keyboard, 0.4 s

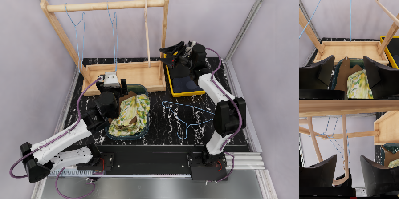R 57 613 628, -76 7 64, 7 100 -4, 57. L -172 613 460, -8 0 100, 100 1 8, 70. Camera 966, -1 86 50, 100 2 0

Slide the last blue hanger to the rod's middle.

R> d19 r10 s22
